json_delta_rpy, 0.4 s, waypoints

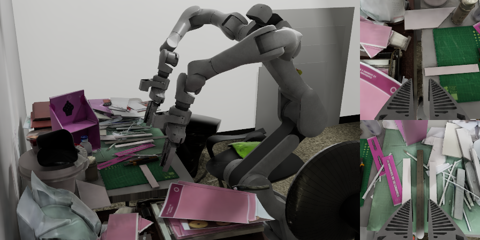R 452 -299 101, 34 1 -94, 0 -100 0, 37. L 527 210 107, 28 -2 -96, -9 -100 0, 38. Camera 973 1628 836, -32 -88 -34, -94 34 0

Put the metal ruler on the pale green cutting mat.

{"done": true}
